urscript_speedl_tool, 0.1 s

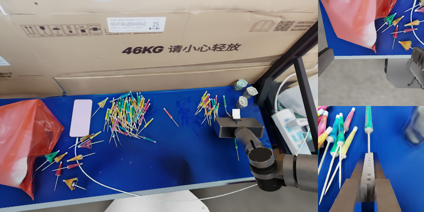R 336 731 274, 7 73 68, 100 -9 -2, 0. L -398 493 75, -1 100 2, 99 0 11, 78. Camera 772, 7 92 38, 100 -8 0

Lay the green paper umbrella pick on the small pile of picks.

speedl(in_tool([-0.001, -0.003, 0.015, 0.00, 0.00, 0.00]), a=5) # right
rq_move(255) # right
speedl(in_tool([0.000, 0.000, 0.000, 0.00, 0.00, 0.00]), a=5) # left
rq_move(1) # left
